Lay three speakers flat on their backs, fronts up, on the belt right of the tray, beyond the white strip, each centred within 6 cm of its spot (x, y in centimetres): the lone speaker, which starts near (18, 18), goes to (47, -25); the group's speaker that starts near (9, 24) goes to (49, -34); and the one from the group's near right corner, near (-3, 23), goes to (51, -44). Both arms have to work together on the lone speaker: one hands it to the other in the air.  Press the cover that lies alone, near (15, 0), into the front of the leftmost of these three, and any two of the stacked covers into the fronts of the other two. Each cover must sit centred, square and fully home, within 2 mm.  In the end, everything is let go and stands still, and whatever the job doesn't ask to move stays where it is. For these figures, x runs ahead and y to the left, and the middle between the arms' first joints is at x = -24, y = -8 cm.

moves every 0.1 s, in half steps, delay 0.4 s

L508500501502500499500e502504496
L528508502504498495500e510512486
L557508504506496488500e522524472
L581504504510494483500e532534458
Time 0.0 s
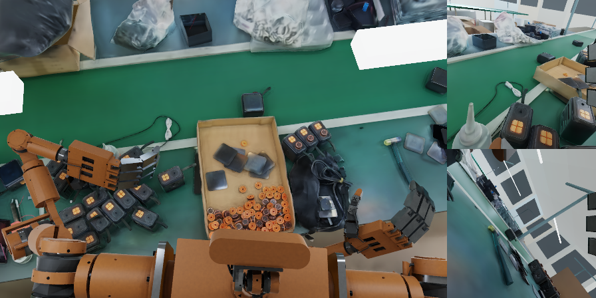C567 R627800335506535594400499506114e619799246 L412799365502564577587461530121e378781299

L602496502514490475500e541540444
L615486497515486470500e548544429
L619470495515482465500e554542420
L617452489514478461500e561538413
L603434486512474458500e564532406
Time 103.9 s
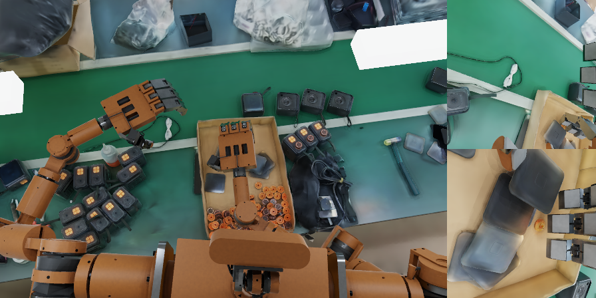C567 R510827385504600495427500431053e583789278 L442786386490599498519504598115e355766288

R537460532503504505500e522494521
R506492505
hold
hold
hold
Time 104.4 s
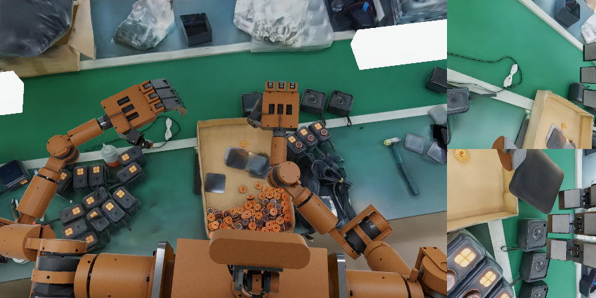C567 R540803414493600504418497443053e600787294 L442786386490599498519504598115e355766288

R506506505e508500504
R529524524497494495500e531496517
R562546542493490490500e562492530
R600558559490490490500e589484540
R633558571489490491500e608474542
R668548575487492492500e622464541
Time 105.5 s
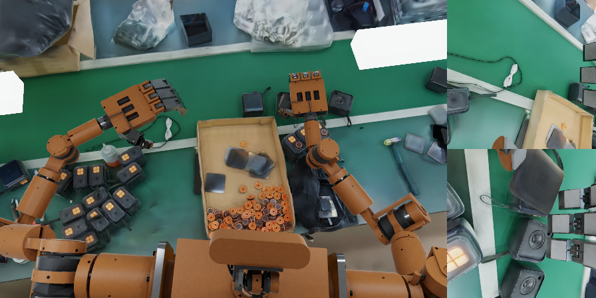C567 R572817431501600493425496434053e627781305 L442786386490599498519504598115e355766288

R579476515e542476497
R531490505e516492499
R503498500
hold
hold
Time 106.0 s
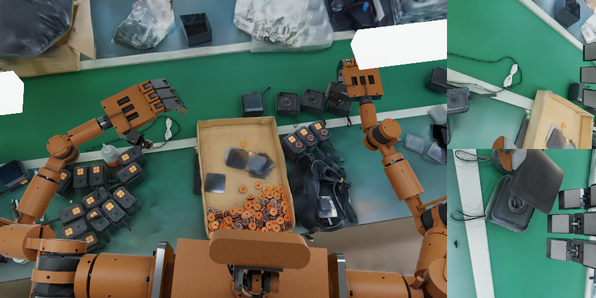C567 R615813442496599489423490437053e651770307 L442786386490599498519504598115e355766288

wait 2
R504506499
R509514496498498501500
R511520495
R513524494500496500500e490520485
R514526492e487522482
R510528493
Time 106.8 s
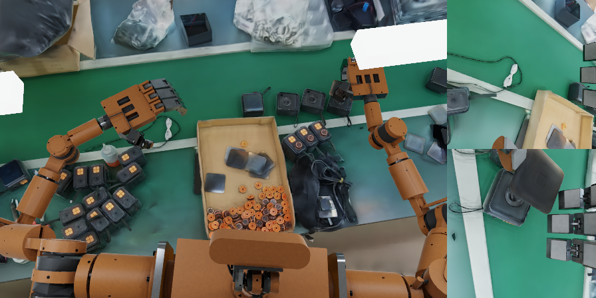C567 R617812442495599489424490436053e653769307 L442786386490599498519504598115e355766288

R509528496
R502518496
R500516497
R500520500
R500520500
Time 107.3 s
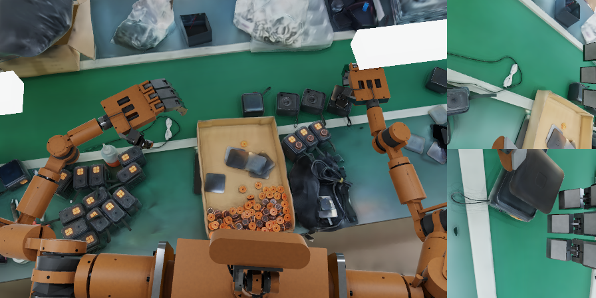C567 R620819441496599489425489435053e651773304 L442786386490599498519504598115e355766288

R499516498
R497510500500498500507
R497508500500498500507
R500504500500500500515
R500502500500500500517
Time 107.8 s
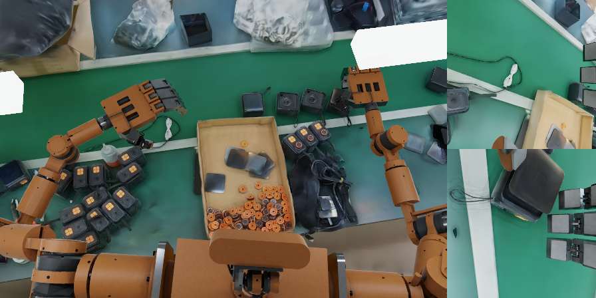C567 R621823440496599489425489434053e646776303 L442786386490599498519504598115e355766288

hold
hold
hold
hold
hold
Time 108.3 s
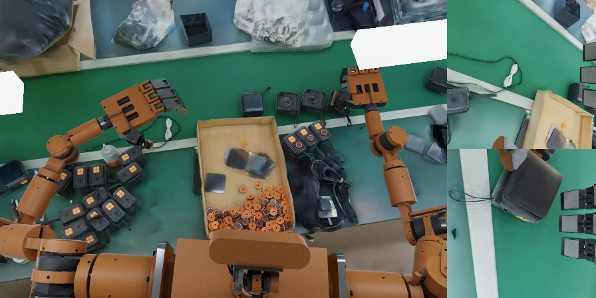C567 R621824440496599489426489434073e645777303 L442786386490599498519504598115e355766288

R500494500500500500511
R500488500500500500511
R499480496
R499476491
R500480493
R500490486496502498500
R497494478495504496500
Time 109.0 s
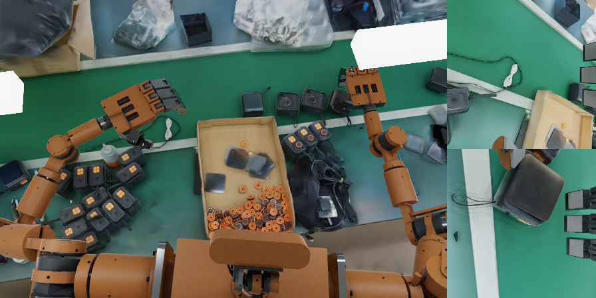C567 R620824440496599488426489434083e646776303 L442786386490599498519504598115e355766288

R494494475
R497494478498502497500
R499498484
R497498485
R496498483497502500500
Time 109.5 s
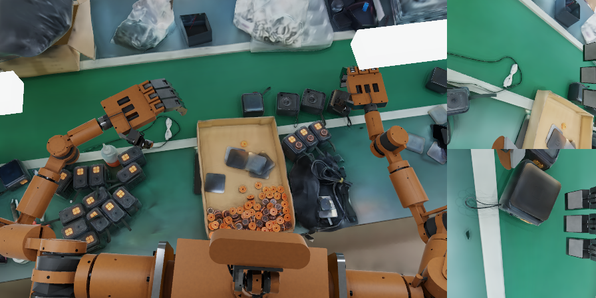C567 R619819436497599487425489435083e654773302 L442786386490599498519504598115e355766288

R497498482
R497498485498500497500e500506490
R498498487e499508491
R494500487498502501500
R498500490
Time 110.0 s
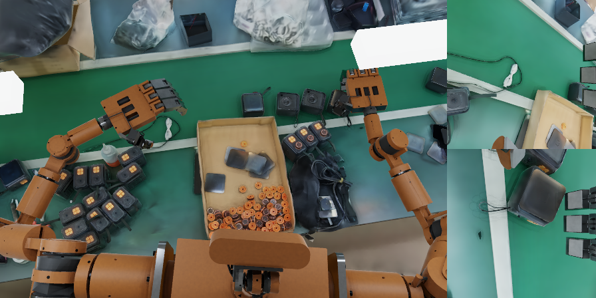C567 R618818431498599485424489436082e657772300 L442786386490599498519504598115e355766288

R499498491497500500500
R499498491
R497500492
R498500494499502498500
R498498494
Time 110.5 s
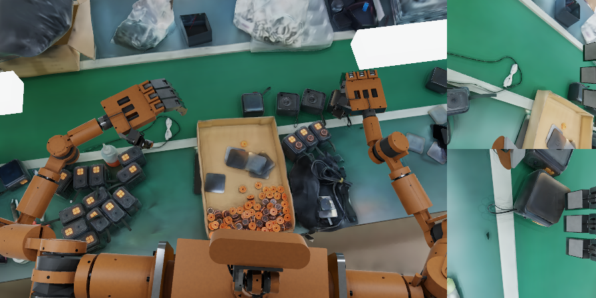C567 R617818428500599484423489437082e658773298 L442786386490599498519504598115e355766288

R498498494
R498498494
R499498496
R500498497e494508495
R499498496e494508495
